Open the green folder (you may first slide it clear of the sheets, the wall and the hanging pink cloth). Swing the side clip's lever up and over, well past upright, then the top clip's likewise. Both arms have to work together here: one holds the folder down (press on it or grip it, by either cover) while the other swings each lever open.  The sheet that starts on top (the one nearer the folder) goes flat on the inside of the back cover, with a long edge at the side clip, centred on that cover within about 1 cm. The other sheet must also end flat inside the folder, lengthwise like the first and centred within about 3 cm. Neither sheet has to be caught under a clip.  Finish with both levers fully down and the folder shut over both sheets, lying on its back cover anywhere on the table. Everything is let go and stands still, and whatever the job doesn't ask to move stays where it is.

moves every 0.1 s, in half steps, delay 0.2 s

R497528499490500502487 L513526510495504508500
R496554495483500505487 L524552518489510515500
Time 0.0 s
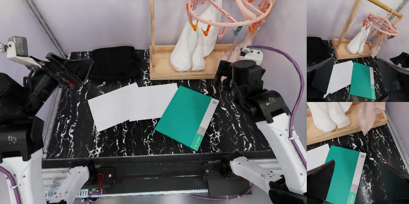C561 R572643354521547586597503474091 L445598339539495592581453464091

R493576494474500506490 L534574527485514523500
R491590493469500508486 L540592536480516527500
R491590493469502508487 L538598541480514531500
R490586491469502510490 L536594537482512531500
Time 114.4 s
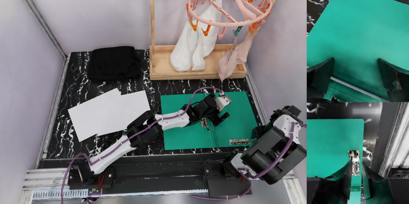C561 R618714313519598499504499400020 L585720357583541538542500409091

L487534494495500510500
L487534494495500510500
L487532494495500510500
L487532494495500510500
L487532494495500510500
L487534494495500510500
R500514500 L487532494495500510500
R498526501 L488532496495500510500
R498534501 L488534496495500510500
R497538499 L488532496495500510500
R493538494 L487532494495500510500
R494536496 L489534494495500510500
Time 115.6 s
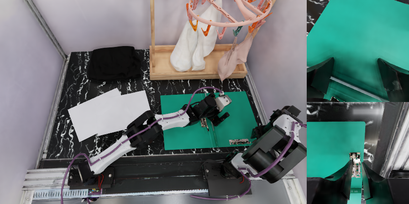C561 R619716313519598500504499400020 L585720357583542538542500409091

R494534496 L487532494495500510500
R494528496 L487532494495500510500
R493528494 L488532496495500510500
R492528495 L488532496495500510500
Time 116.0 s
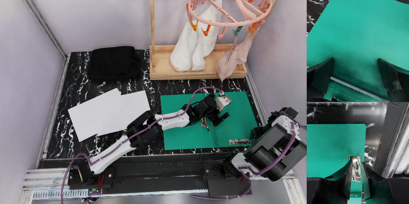C561 R619719313519598500504499400020 L585720357583542538542500409091

R492526495 L488532496495500510500
R491522493 L490532495495500510500
R492516495 L489532494495500510500
R491514493 L489532494495502510500
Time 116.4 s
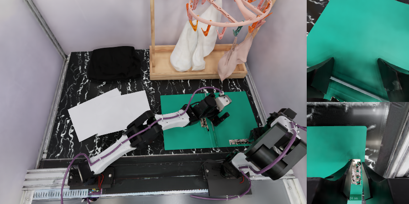C561 R619721313520598500504499400020 L585720357583542538542500409091

R491514493 L488532496495500510500
R490514491 L488532496495500510500
R491512493 L489532494495500510500
R494508496 L489532494495500510500
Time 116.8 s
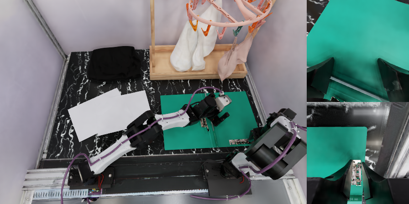C561 R619722313520598500504499400020 L585720357583542538542500409091

L489532494495500510500
L488532496495500510500
L488532496495500510500
L488532496495500510500
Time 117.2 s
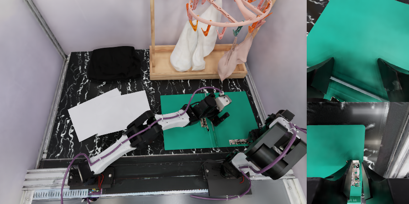C561 R618723313519598499504499400020 L585720357583542538542500409091

L487532494495500510500
R500500500500500500480 L489532494495500510500
R499500498500500500480 L489532494495500510500
R500500500500500500488 L488534496495500510500
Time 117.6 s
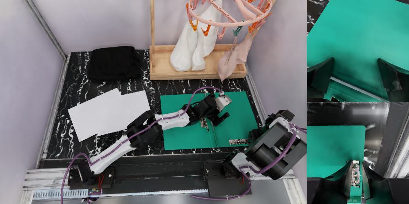C561 R618723313519598500504499400016 L585720357583542538542500409091

R499500498500500500494 L488532496495500510500
R500500500500500500494 L488532496495500510500
R500500500500500500494 L489532494495500510500
L490532495495500510500
L490532495495500510500
L490532495495500510500
L490532495495500508500
L490532495497500508500
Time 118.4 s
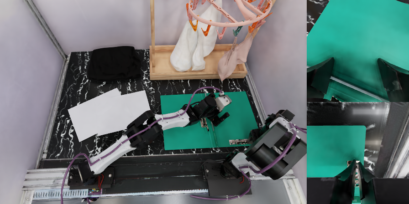C561 R618723313519598500504499400006 L585720357582542538542500409091

L490532495497500508500
L490532495497500508500
L490532495495500508500
L490532495495500508500
L490532495497500508500
L489532494497502508500
L489532494497500508500
L489532494495500508500
L491532493497500508500
L490532495497500508500
R500494500500500496494 L492532495497500508500
R499488498501500491494 L490532495497500508500
R497480499500500483494 L490532495497500508500
R497474499500502478494 L490532495497500508500
